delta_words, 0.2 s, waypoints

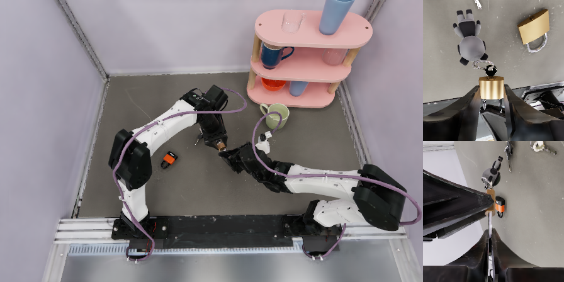R 12 824 399, -48 47 74, 36 87 -33, 4. L 2 828 442, 28 96 10, 94 -29 19, 29. Camera 975, -3 88 48, 100 4 0

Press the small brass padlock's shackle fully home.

R right 1 down 3 away 4 cw 1 tipright 2 close 4 L right 1 up 1 near 5 tipnear 1 cw 1 tipright 1 close 29
